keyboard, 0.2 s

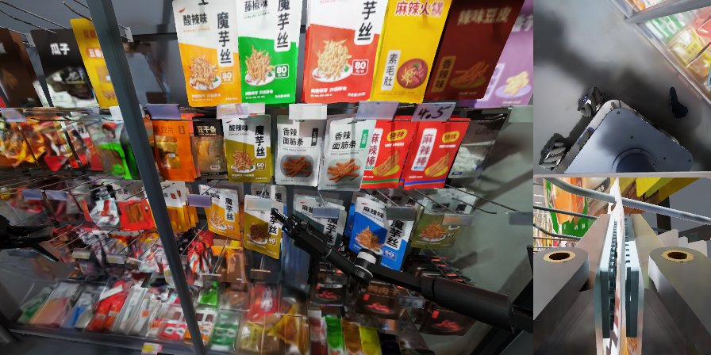R 34 371 548, -78 -43 46, 48 6 88, 3. L -493 306 246, 1 96 29, 77 -19 61, 84. Base. Camera 503, 0 38 93, 100 1 0

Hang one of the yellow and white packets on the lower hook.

R> d4 f3 w21 i3 q1 l2 x2
